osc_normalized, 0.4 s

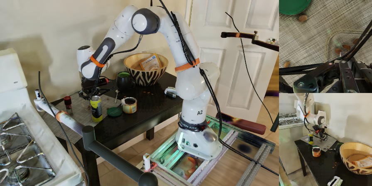R 611 131 41, 0 0 -100, 34 94 0, 8. Camera -426 849 859, 57 -63 -52, -74 -67 0

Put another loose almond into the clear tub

[0.007, -0.001, -0.004, 0.000, 0.000, 0.000, 0.55]
